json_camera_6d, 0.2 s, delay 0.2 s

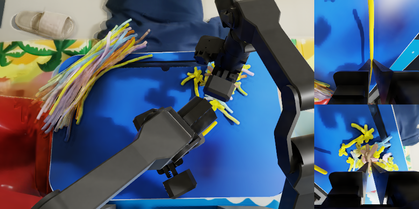R 172 -71 703, 1 36 93, 44 -84 32, 6. L 13 122 647, 0 30 95, 45 85 -27, 2. Camera 708, -2 -28 -96
{"right": {"position": [0.172, -0.071, 0.703], "rotation": [-0.898, -0.406, 0.168, 0.439, -0.841, 0.316], "gripper": 0.006}, "left": {"position": [0.013, 0.122, 0.647], "rotation": [0.895, -0.426, 0.133, 0.446, 0.852, -0.273], "gripper": 0.002}}

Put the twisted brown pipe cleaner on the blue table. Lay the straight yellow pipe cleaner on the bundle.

{"right": {"position": [0.169, -0.080, 0.674], "rotation": [-0.895, -0.414, 0.168, 0.447, -0.838, 0.313], "gripper": 0.002}, "left": {"position": [-0.062, 0.050, 0.641], "rotation": [0.839, -0.525, 0.146, 0.544, 0.797, -0.263], "gripper": 0.000}}
